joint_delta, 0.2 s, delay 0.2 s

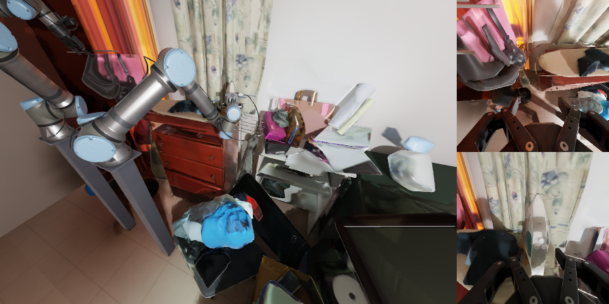R joints -126 -147 -90 34 150 -20, 656 -620 119, 89 42 -17, 43 -90 0, 71. L joints -47 -55 -111 -86 72 40, 374 324 411, 45 -3 -89, 0 -100 4, 87. Camera -313 -1048 492, 72 34 -60, 42 -91 -1

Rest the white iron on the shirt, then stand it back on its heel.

R509481521538497536499
